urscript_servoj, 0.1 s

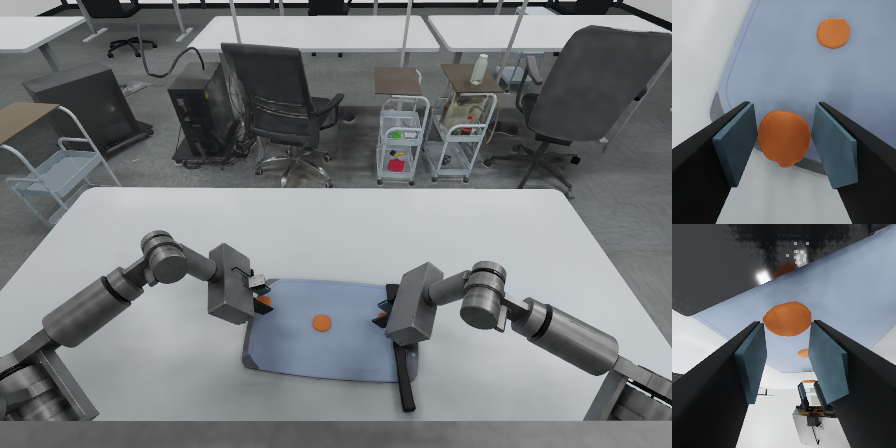R joints 131 -84 28 84 42 -68 -7, 419 -105 60, 20 49 -85, -93 38 0, 33. L joints -115 -82 137 -91 -37 75 28, 457 172 60, 13 -48 -87, -97 -25 0, 43. Torso joints 18. Base. Camera 71 0 729, 69 0 -73, 0 -100 0
servoj([2.2790, -1.4714, 0.4869, 1.4734, 0.7263, -1.1823, -0.1208]) # right
rq_move(153) # right
servoj([-1.9990, -1.4332, 2.3880, -1.5811, -0.6468, 1.3133, 0.4967]) # left
rq_move(121) # left
set_torso([0.018])
set_base([0.000, 0.000, 0.0000])

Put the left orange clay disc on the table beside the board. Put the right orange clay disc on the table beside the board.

servoj([2.2732, -1.4419, 0.4992, 1.4941, 0.7402, -1.1845, -0.1365]) # right
rq_move(164) # right
servoj([-1.9834, -1.4156, 2.3698, -1.6046, -0.6294, 1.3115, 0.4634]) # left
rq_move(128) # left
